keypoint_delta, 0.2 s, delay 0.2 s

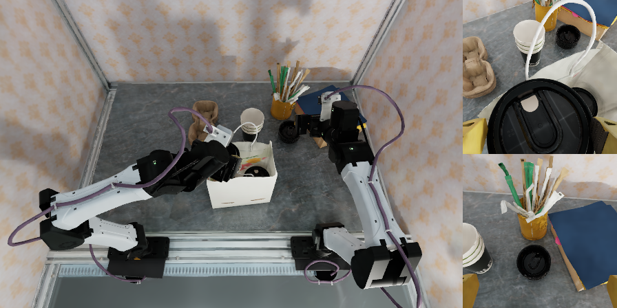R 258 693 523, -8 52 85, 100 0 9, 92. L -30 656 372, 38 62 69, 88 0 -48, 72. Camera 970, -1 87 49, 100 1 0

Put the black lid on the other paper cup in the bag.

R500500500496500500504500501 L500509500497500502505499498
